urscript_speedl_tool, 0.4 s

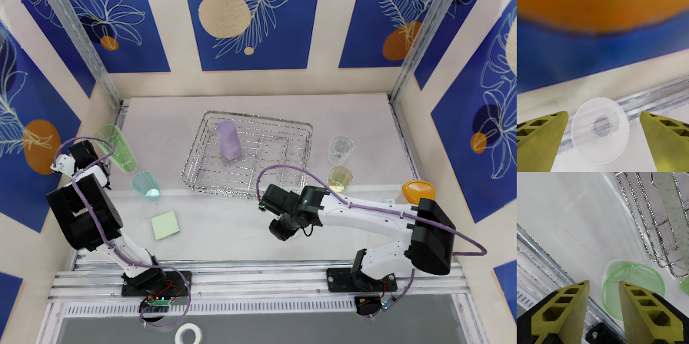R 60 853 335, -17 96 22, 63 -6 77, 36. L -600 862 496, -70 67 26, 30 -5 95, 92. Camera 950, -1 85 52, 100 1 0

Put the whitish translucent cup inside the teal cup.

speedl(in_tool([-0.001, 0.000, -0.002, 0.00, 0.00, 0.00]), a=5) # right
rq_move(157) # right
speedl(in_tool([0.001, 0.000, 0.000, 0.00, 0.00, 0.00]), a=5) # left
rq_move(0) # left
